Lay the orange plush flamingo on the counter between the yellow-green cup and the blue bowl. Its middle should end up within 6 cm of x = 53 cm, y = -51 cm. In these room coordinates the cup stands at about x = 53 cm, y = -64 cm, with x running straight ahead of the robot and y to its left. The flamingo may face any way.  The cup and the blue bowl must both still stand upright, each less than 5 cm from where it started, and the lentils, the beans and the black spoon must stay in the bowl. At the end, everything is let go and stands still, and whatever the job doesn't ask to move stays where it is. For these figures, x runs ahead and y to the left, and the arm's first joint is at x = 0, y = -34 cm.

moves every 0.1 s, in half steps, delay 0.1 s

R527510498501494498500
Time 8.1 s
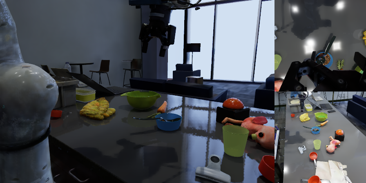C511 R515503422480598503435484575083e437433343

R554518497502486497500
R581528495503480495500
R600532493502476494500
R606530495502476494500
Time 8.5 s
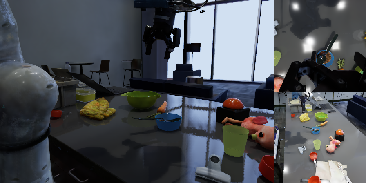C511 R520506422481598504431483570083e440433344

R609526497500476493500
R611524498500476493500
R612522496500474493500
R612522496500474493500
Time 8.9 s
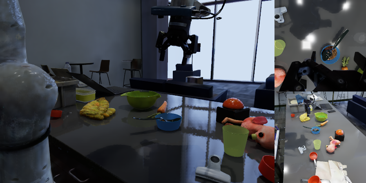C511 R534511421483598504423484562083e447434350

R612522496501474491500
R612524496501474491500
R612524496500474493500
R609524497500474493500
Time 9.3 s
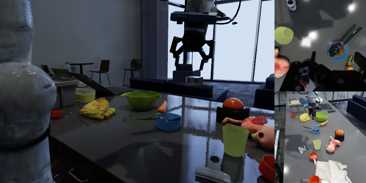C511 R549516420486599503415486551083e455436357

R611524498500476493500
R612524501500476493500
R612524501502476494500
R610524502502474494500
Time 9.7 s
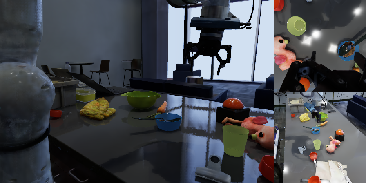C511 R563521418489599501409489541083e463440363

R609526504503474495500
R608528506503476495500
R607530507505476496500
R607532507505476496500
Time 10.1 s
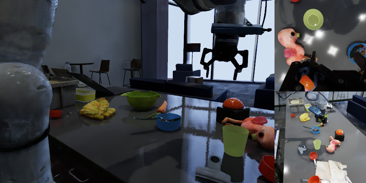C511 R577526417492600499405493529083e473445369

R607534507505476496500
R608536510506474494500
R605540511506474494500
R602544511506474494500
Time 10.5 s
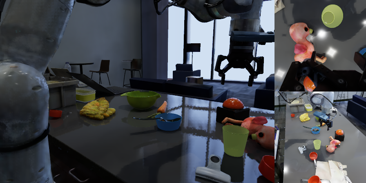C511 R590532415495600499402495517083e482452373

R599548512505476496500
R592554512505476496500
R584554514505476496500
R572550513505480496500
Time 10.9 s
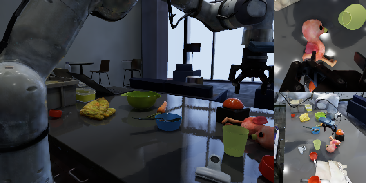C511 R602540415497600498400497505083e491461376

R560538515507484497500
R545530515507486497500
R535524516507488497500
R526518515507488497500
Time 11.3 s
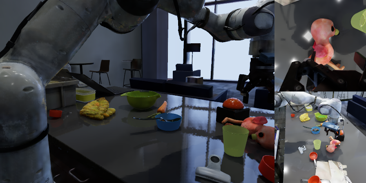C511 R609548415498600497400498497083e497469377

R520516513507490497500
R518512512507492497500
R518512509507492497500
R516514508506492499500
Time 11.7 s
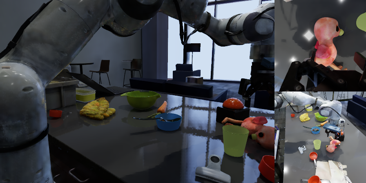C511 R611551415500600497400499493083e499471378

R515516507507494500500
R512512508507494500500
R512506508506496499500
R511500509506496499500
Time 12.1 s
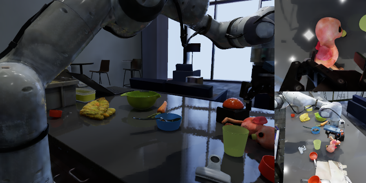C511 R612554415500600497400500491083e499472378

R508496510506498499500
R508496510506498499500
R508496510506498499500
R506496509
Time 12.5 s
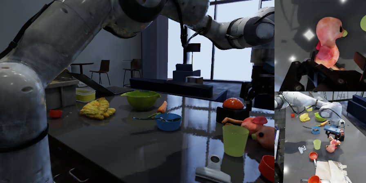C511 R612554415500600498400500490083e499472378

R506496506
R505496503
hold
hold
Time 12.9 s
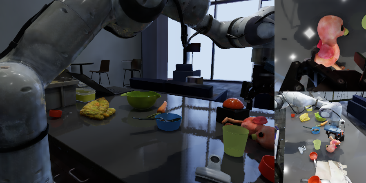C511 R613553416501600500401501490083e500472377

hold
hold
hold
hold
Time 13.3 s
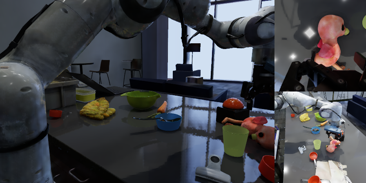C511 R613554416501600500401501489083e500473377

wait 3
R500522496
R502546494
R503572492
R504584493
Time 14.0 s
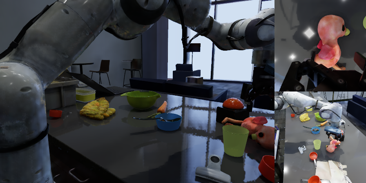C511 R614557416500600500401500490083e501474377

R503578495
R500566496
R497550498
R495538497
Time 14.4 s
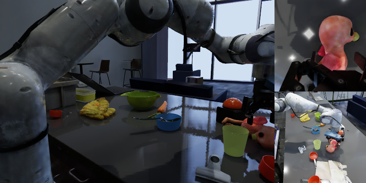C511 R615568415500600499401500490083e503478378

R494530498
R494520498
R494518498
R494518498
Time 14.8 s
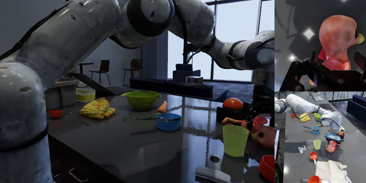C511 R615573415500600499401500490083e504480379

R494522498
R494524498
R494524498
R494518498
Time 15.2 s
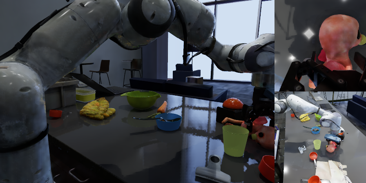C511 R615575415500600499401500490083e504480379

R494510498
R494506498
R494502498
R492502497
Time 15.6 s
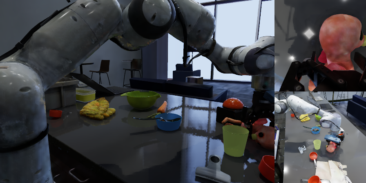C511 R615577415500600499401500490083e504481379

R492498497
R491494499
R491490499
R493490500
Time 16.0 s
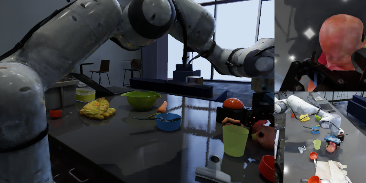C511 R615578415501600500401501490083e504481379

R496492500
R498496499
hold
R501504498
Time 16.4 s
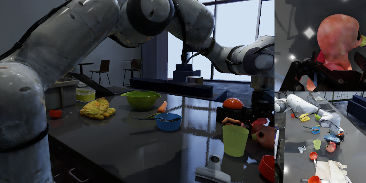C511 R614576415501600500401501490083e503479379

R501504498
hold
hold
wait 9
R502502501500500500460
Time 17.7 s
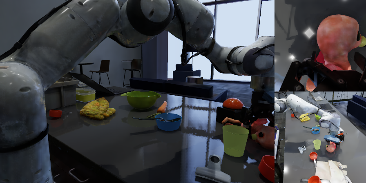C511 R614577415500600500401500490083e503479379

R502500501500500500460
R502500501500500500460
R500502500499500502460
R497506501499500502460
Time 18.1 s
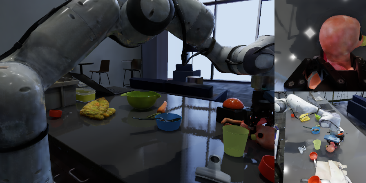C511 R614576415501600500401501490049e503479378

R497506501499500502460
R497506501499500502460
R497504501499500502460
R499486502499500502460
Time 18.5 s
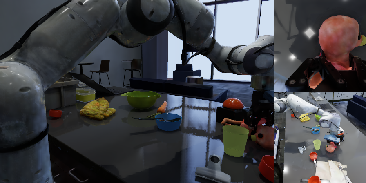C511 R614576415501600500401501490045e503479378

R499466502
R500428500
R503394499
R499366497
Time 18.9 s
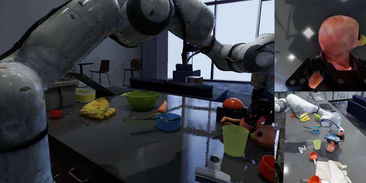C511 R614573416499600500401499489044e503478378

R493348493
R472362489
R452384486
R456424483
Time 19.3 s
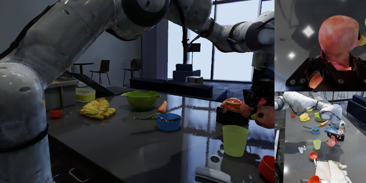C511 R613556417499600502401500489044e501473377

R463456483
R472478484494504498490
R480486483494504498490
R486486484494504498490
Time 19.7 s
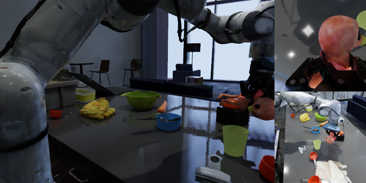C511 R609550417499600502401499488044e497468376

R491482485495504497490
R490480489496504495490
R493482493
R493490496
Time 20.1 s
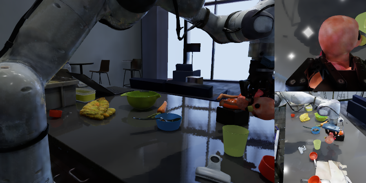C511 R608549415500600500401500489044e496466376

hold
R503504499
R504506500
R506506502
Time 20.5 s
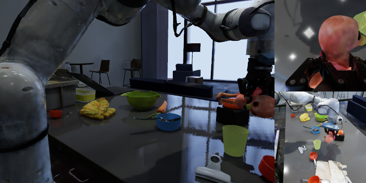C511 R607548415500600500401500490044e494464375

R506504502
R506502502
R506502502
R506502502
R506502502
R506502502
R506502502
R506502502
R506502502
R506502502
R506500502
R504500500
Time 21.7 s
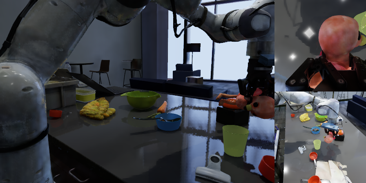C511 R607548415501600500401501490044e494464376

hold
hold
hold
hold
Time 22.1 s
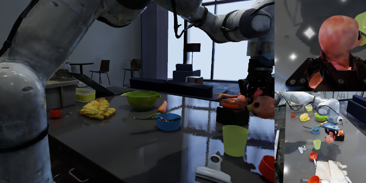C511 R608548415501600500401501490044e495465376

hold
R472498499501512503490
R444498497501526503490
R415498495501538503490
R389494495502544501490
R402490494502534501490
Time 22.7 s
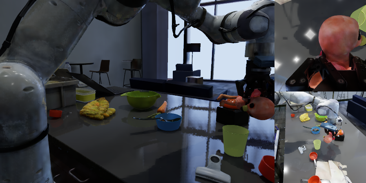C511 R605549415500600499400500503043e493463376

R391486489502534501490
R384488485502538501490
R404492483501530498490
R395494485501534498490
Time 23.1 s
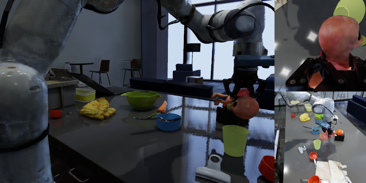C511 R594549415500600499402500522043e485455375

R388494485503538499490
R404494486503530499490
R395494485503532499490
R388492485503538499490
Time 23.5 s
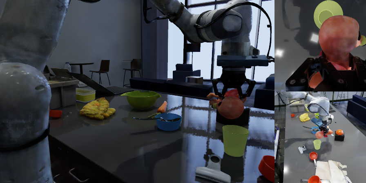C511 R584548415500600499408500539043e477448372

R405494484503530499490
R397494486503532499490
R388494485504538498490
R406496487504530498490
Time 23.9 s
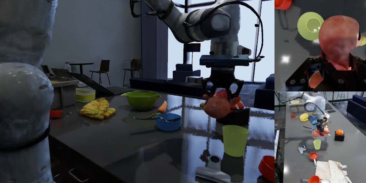C511 R574548414500600498416501555043e470444369

R396504488504532498490
R390510486504538498490
R393536486503532499490
R397558486506520499490
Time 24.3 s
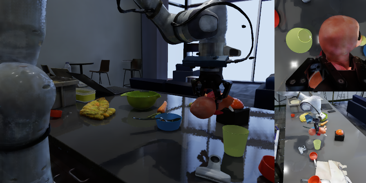C511 R564549414500600498428502570043e464440365

R410566487506512499490
R430576486504506500490
R447574490
R460568496
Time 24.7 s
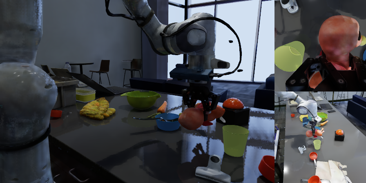C511 R556559412500600498433501574043e462439363

R469564499
R473560504
R476554508
R476546508
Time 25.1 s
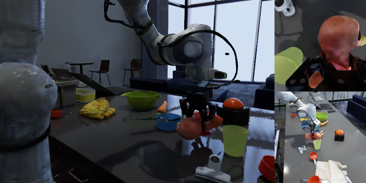C511 R554567411501600497433503574043e463440365

R476536508506500502490
R474530507506500502490
R474526507506500502490
R474526507506500502490
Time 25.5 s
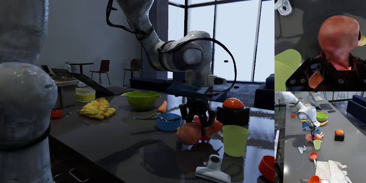C511 R554572411501600497433503575043e465441367

R475528505508500503490
R475526505508500503490
R473522504506500502490
R475516503506500502490
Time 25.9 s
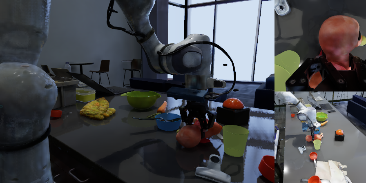C511 R554574411501600497434503575043e466442368

R475514503506500502490
R475514503506500502490
R475514503506500502490
R476512504505498503490
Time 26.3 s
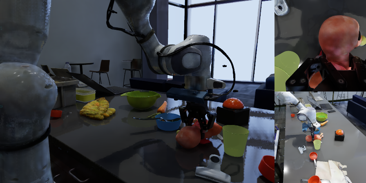C511 R554575411501600498435503576043e466442368

R477506502
R479506503
R480504501502496504540
R480504501501496503540
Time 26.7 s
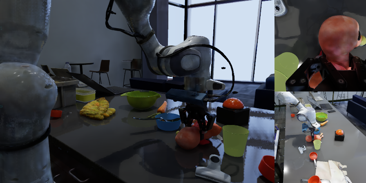C511 R554575412501600499435501576043e466442369

R481502500501496503540
R486498500502498501532
R494490501502500501519
R503482499501500498506
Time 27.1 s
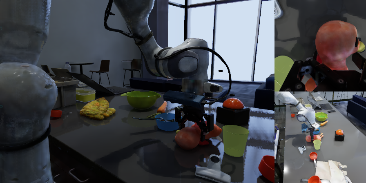C511 R551577412499600499433500575080e466442369

R506462499
R506446499
R504412498
R504384493
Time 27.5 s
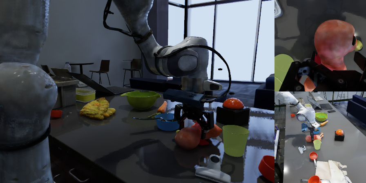C511 R551575413500600500433500574083e465441367

R505366492
R509358487
R511368483495504497500
R514382483495506497500
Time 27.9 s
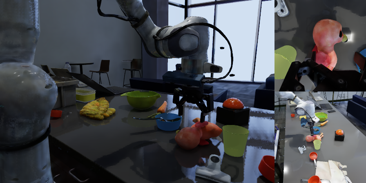C511 R550558414499600502432497573083e458437361

R515420481493508496500
R516452482492508497500
R516476482491508496500
R517488480491508496500
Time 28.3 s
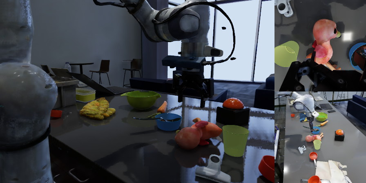C511 R549547414499600504431496573083e454436356

R519488481491508496500
R518488483491508496500
R516488486492506497500
R512490493
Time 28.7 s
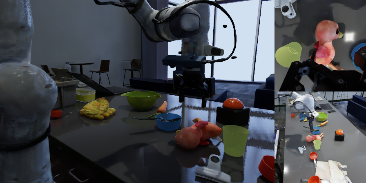C511 R550547412500600501433499574083e454436356

R508494498
hold
hold
R502504501
